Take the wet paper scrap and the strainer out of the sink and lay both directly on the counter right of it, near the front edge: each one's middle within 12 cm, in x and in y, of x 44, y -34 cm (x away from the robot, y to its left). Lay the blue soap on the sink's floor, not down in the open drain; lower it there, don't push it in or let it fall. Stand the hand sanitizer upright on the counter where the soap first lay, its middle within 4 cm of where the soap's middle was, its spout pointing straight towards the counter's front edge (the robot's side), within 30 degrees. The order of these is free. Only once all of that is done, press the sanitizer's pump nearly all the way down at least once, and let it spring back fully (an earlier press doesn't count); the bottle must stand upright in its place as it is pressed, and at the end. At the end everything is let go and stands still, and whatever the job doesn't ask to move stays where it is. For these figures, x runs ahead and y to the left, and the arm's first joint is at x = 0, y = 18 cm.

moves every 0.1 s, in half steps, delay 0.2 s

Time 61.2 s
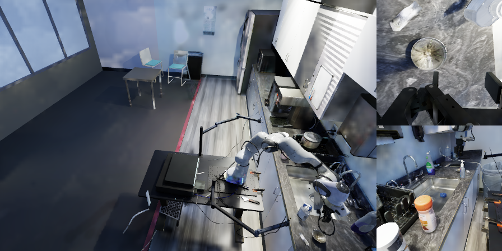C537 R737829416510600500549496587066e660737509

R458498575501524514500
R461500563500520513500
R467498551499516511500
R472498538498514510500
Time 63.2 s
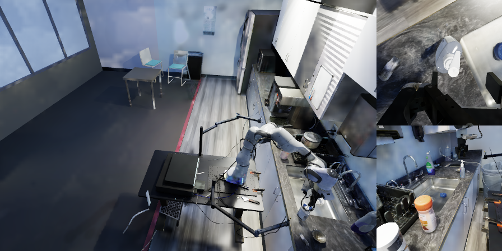C537 R728828438500600501565499576066e649729523

R502498493
R502498493
R502500496
hold
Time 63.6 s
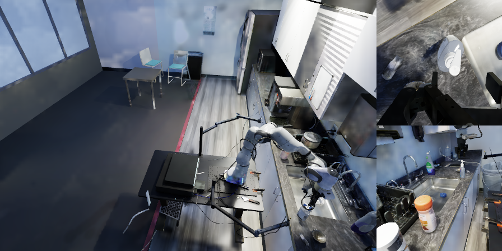C537 R728828438499600500565501576066e649729523

hold
hold
hold
hold
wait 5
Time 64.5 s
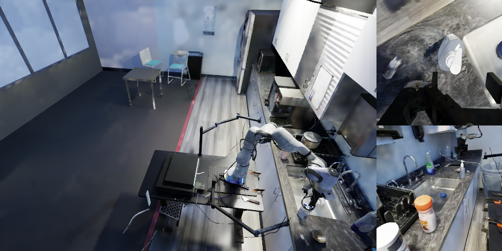C537 R728828437499600500565501576066e650729522

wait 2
R497524500
R496548498
R495576497502500499491
R493596495500500497491
R495580497499500496494
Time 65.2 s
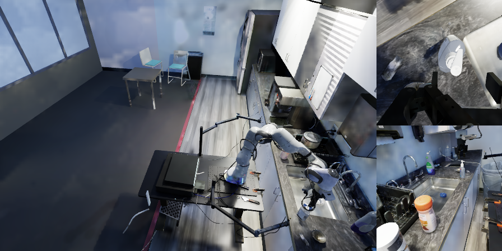C537 R728832437498600500565501576063e652730521

R496566498
R497552500499500493500
R496546501499500493500
R496546501499500493500
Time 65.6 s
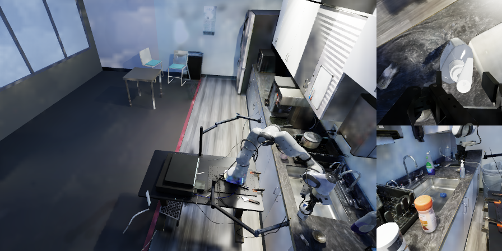C537 R728844437497600500565502576057e655732519

R497534503502500493500
R497522503502500493500
R498510501501500492500
R498504501501500492500
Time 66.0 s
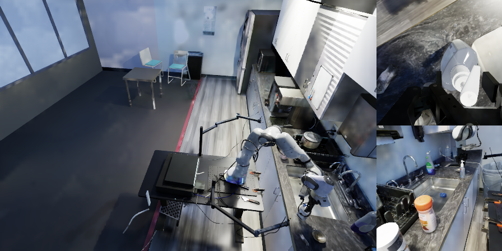C537 R727848437496600500565503576057e656732518

R498504501501500492460
R500504503501500492460
R497504503502500493460
R495500504501500494460
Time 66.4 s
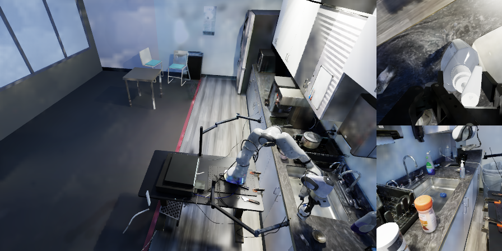C537 R728849436498600500565502576043e657733517

R497498505500500497467
R497496505499500498474
R499496506500500500474
R499496506500500500474
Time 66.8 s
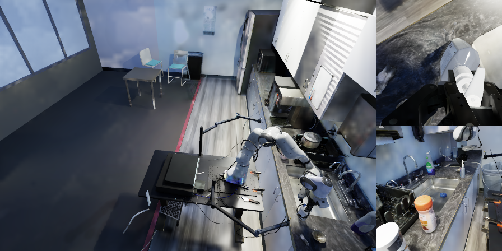C537 R727849436500600500565500576026e656732517

R501496504
R500496503
R501496502
R503496500
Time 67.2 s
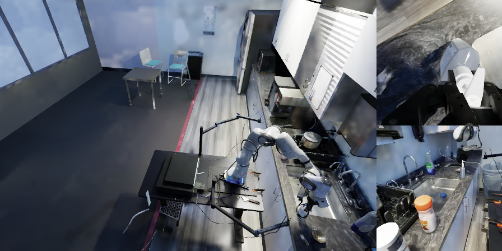C537 R727849437500600500566500576026e655732518

R503478500
R503458500
R502444499
R500436500
R499450498
R500468497
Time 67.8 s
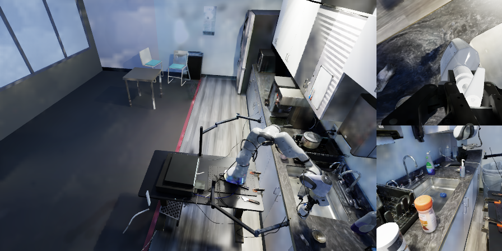C537 R727843437502600500565499576026e653731520

R499486496
R501496494
R501498494
R501498494
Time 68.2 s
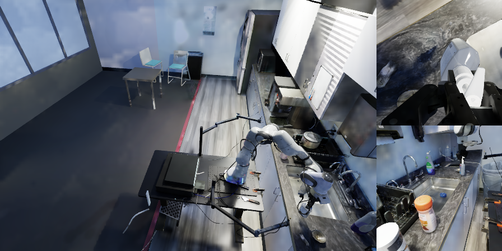C537 R727840438502600500565499576026e652730521

R501498492
R502498490
R502502490
R502504493
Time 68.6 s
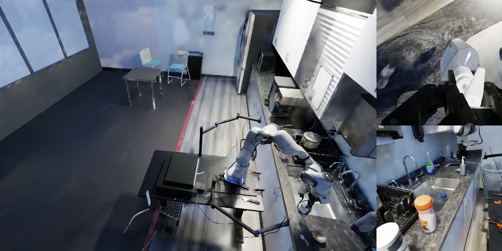C537 R727839438501600500565499576026e652730521

R502506496
R500504497
hold
hold
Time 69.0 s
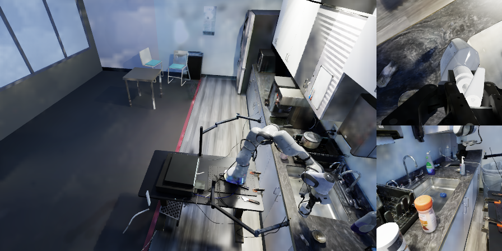C537 R728840437500600500565500576026e653730520

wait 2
R519498495500492500490
R540498488500486500490
R566498480500476500490
R587502473500468500490
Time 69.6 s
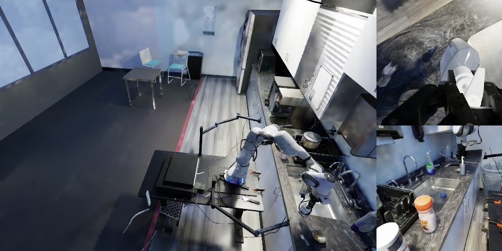C537 R729840436500600500565500576026e654731519

R591506469503468500490
R597508467503466500490
R600508464504464499490
R601508466503464497490
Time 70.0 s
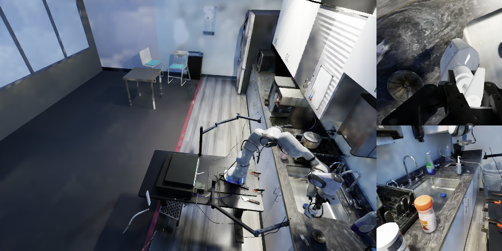C537 R742839433499600498552502585026e662736515

R604506466505464496490
R607506467505464496490
R607506467506464498490
R609508465506464498490
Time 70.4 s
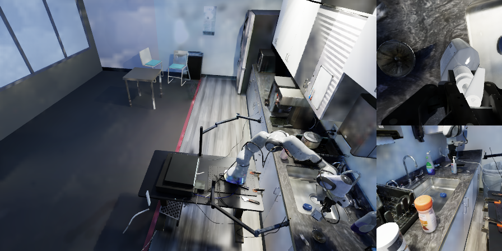C537 R755839428498600497538503593026e671743510

R604510466506466495490
R587510470506472495490
R568518475506478495490
R553522480506482495490
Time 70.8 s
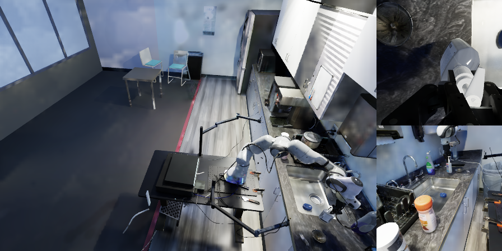C537 R766839425498600497525503597026e678751505

R539530484506486495490
R527534488506488495490
R518526493508492494490
R513524494508494494490
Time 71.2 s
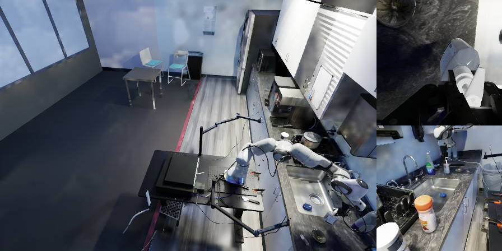C537 R772842423497600497520503598026e682757502

R510522497506494492490
R512522498506494492490
R511524501506494492490
R513526500506494492490
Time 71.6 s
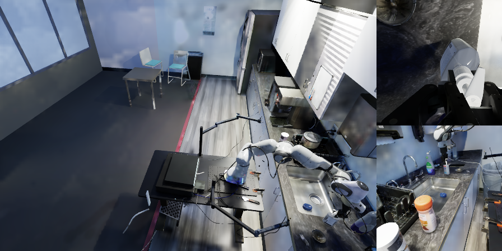C537 R772845423496600498519503598026e684759501

R513528500505494491490
R513524497505494491490
R513518497505496491490
R512512498505496491490
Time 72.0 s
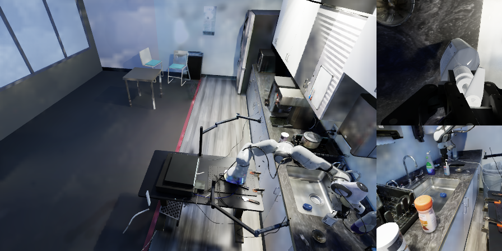C537 R772847423496600498519503598026e684760501

R512508498504496489490
R514508499504496489490
R513508500505496491536
R508508501504496492536
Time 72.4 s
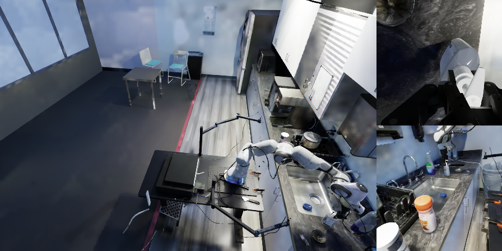C537 R772848422497600498518502598026e684760500

R504508502503498495536
R503506503503498497526
R499508506502498499517
R499506506500500500508
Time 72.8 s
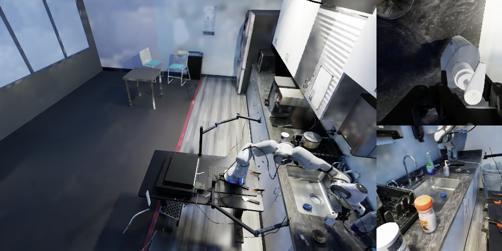C537 R773848422500600500517500599058e684760500

R498506504
R497502503
hold
R498496501
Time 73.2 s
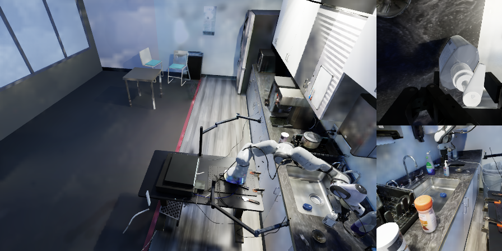C537 R773849422500600500517500599062e684760500

R498496501
R498496501
R498496501
R498496501
R498496501
R498496501
R497498503
hold
R496500501
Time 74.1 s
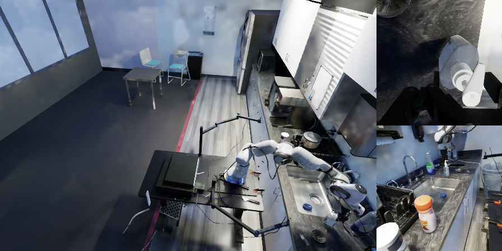C537 R774849423501600500517500599062e684760500

hold
hold
hold
hold
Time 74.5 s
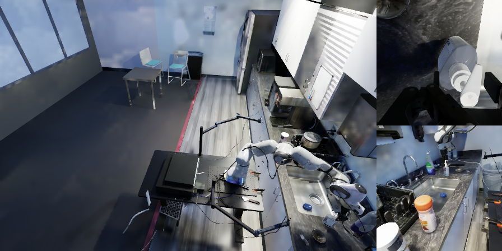C537 R773849423500600500517500598062e683760500

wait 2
R502478499
R502458499
R499424498
R494398499
R490400500
R490412500
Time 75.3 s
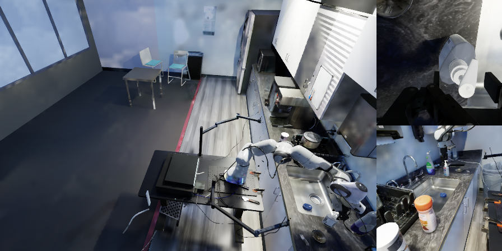C537 R773841423501600499517501598062e682758501

R492448499503498503460
R496478498503498503460
R499496496503498503460
R499504496501498504460
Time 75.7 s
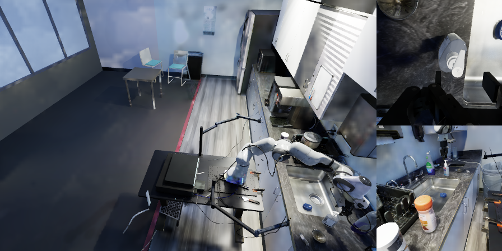C537 R772830423502600499518501598043e680754502

R501504494501498504462
R501504494501498504472
R502502493501498504481
R504502492500498503491
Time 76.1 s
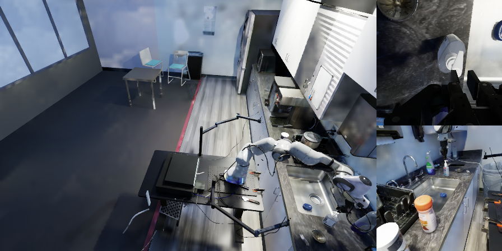C537 R771830424501600500518500598009e680755502

R505504491
R504504492
R501502494
hold
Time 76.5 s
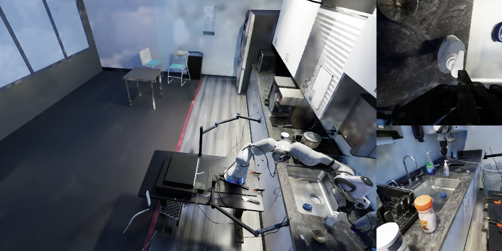C537 R772831423500600500517500599000e681756502

hold
hold
hold
R497508503
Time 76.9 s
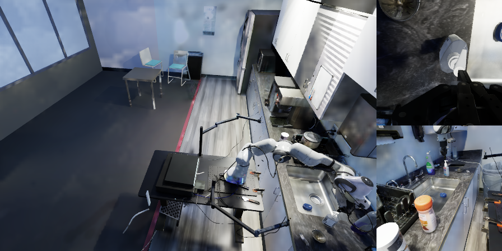C537 R772831422499600499517501599000e682757501

R498516504
R498524504
R498530504
R500534503
R501536502
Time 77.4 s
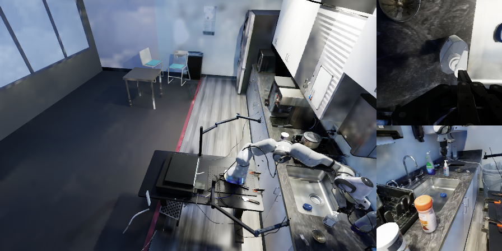C537 R772832422499600500517500599000e682757501

R503536503
R501536504
R499538506
R499534506
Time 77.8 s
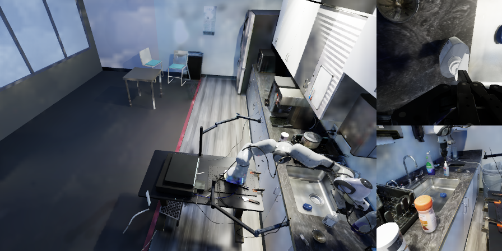C537 R772836422498600500517500599000e682758501

R499534506
R498538507
R496544508
R496548511
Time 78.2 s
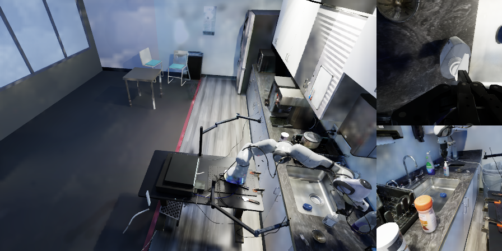C537 R772836422499600500517500599000e682758501

R496548511
R496548511
R496548511
R496548511
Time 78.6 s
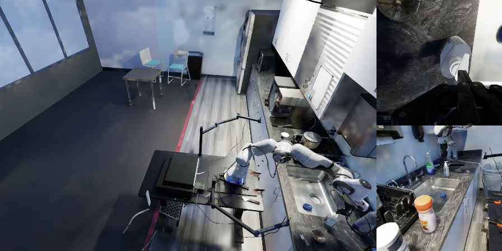C537 R772836422499600499517501599000e682757501

R496548511
R496548511
R496548511
R496548511
R496530511
R496512511
R496492511
R496474511
R492452512502500499540
R489434515502500499540
R484432515502500499540
R481434515502500499540
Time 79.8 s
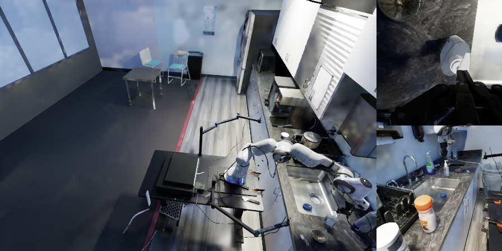C537 R772832422500600499517501599013e681756502

R485454513502500499540
R488474510502500499540
R492490509502500499540
R494498508501500502538
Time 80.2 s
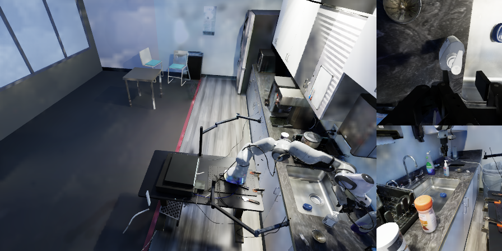C537 R770823423500600499517501599055e680754502

R495498509501500502528
R495498509500500500519
R496498508500500500510
R498498507
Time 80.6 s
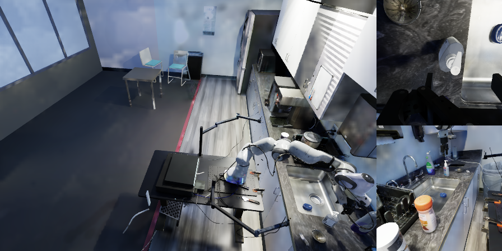C537 R770824423500600500517500599087e679754503

R498498507
R497498505
R497500505
R498500504
hold
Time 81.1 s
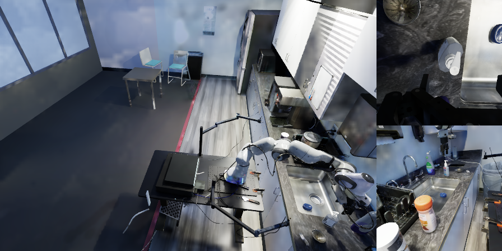C537 R769823424500600500517500599088e679753503

hold
hold
hold
R503500497
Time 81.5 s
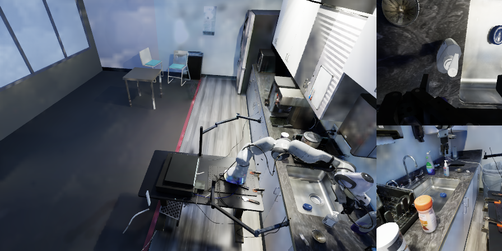C537 R769823425499600500517500599088e679753503

R503500497
hold
hold
hold
hold
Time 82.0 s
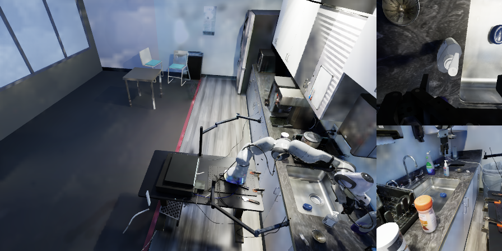C537 R769823424500600500517500599088e679753503

hold
hold
hold
hold
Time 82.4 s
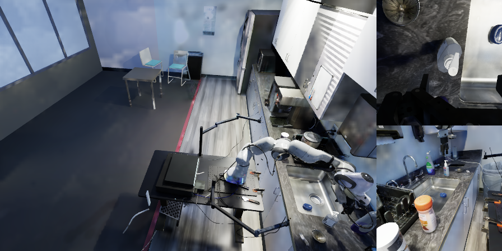C537 R769823424500600500517500599088e679753503

hold
hold
hold
hold
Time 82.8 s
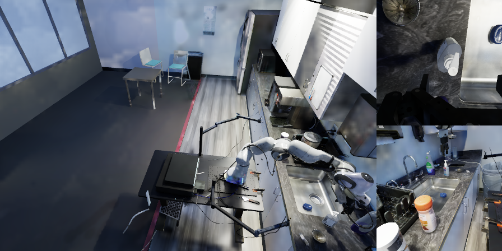C537 R769823424500600500517500599088e679753503

hold
hold
hold
hold
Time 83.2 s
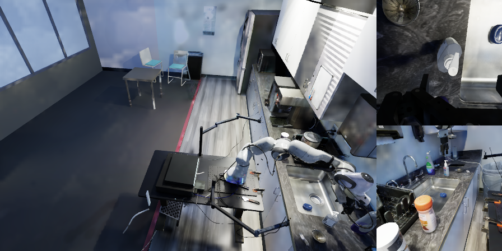C537 R769823424500600500517500599088e679753503

done
